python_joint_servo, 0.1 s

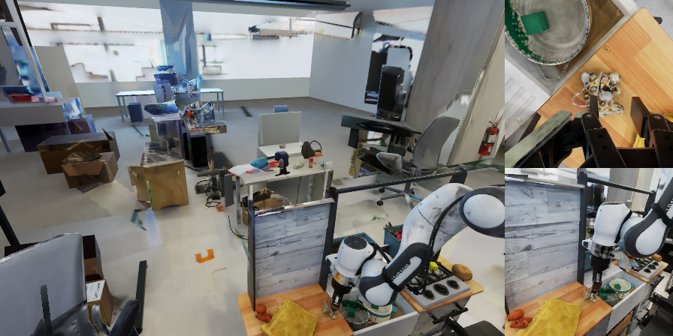R joints -5 55 17 -109 -48 161 3, 571 169 73, 8 2 -100, -73 68 -5, 37. Camera 4 646 972, 89 -21 -41, -23 -97 0
arm.servo_j([-0.088, 0.955, 0.297, -1.898, -0.837, 2.817, 0.059])
arm.gripper.move(0.037)

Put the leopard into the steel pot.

arm.servo_j([-0.086, 0.998, 0.318, -1.830, -0.825, 2.768, 0.006])
